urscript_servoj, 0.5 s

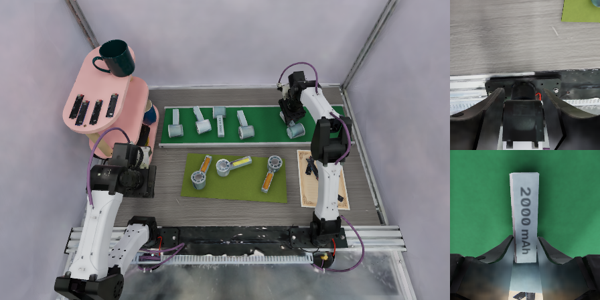R joints 6 134 117 -56 -1 -14, 492 -259 65, 29 5 -95, 33 -94 5, 27. L joints -4 46 58 -81 -1 -2, 116 298 185, 34 -2 -94, -5 -100 0, 46. Camera -166 16 966, 49 2 -87, 0 -100 -2
servoj([0.0973, 2.3310, 2.0453, -0.9817, -0.0148, -0.2415]) # right
rq_move(177) # right
servoj([-0.0755, 0.8059, 1.0053, -1.4187, -0.0088, -0.0301]) # left
rq_move(122) # left

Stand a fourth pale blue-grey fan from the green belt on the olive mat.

servoj([0.2344, 2.1164, 2.0411, -0.9953, 0.0705, -0.3853]) # right
rq_move(220) # right
